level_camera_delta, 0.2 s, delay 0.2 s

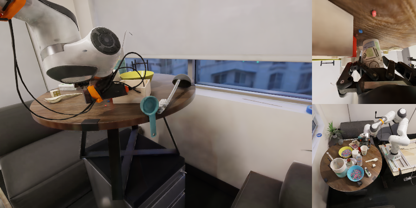R -272 158 655, -46 46 76, -85 0 -52, 79. Camera 223, -2 37 93, 100 6 0

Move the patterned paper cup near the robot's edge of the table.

R500473500500500500499
